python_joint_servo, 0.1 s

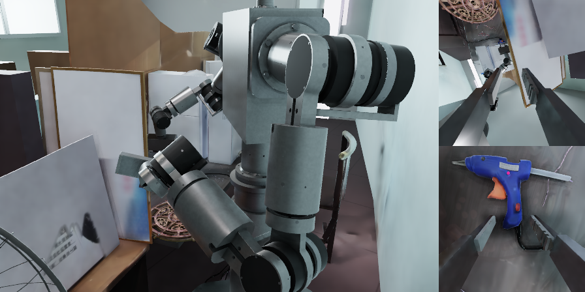R joints 115 -51 42 56 35 -69 -58, 294 -730 53, -9 -33 -94, -97 26 1, 46. L joints -96 -78 143 -118 -51 46 -126, 334 42 359, 8 -96 -27, 95 0 30, 26. Torso joints 56. Base. Camera 282 875 704, -15 -93 -34, -99 16 0
right.servo_j([2.015, -0.888, 0.728, 0.975, 0.609, -1.205, -1.016])
right.gripper.move(0.046)
left.servo_j([-1.680, -1.359, 2.495, -2.067, -0.891, 0.800, -2.195])
left.gripper.move(0.026)
torso.move(0.056)
base.move(0.000, 0.000, 0.000)

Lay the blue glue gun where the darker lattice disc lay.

right.servo_j([2.013, -0.878, 0.733, 1.005, 0.608, -1.227, -1.008])
left.gripper.move(0.025)
